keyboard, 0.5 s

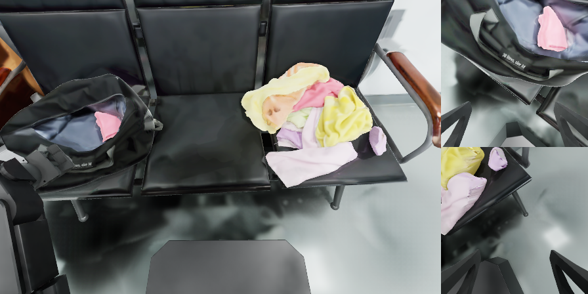R 527 461 2, 19 73 65, 85 20 -48, 82. L -434 454 199, -29 82 49, 77 -11 63, 99. Base. Camera 695, 0 86 51, 100 0 0

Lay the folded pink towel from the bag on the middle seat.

B 24 -1 0.0
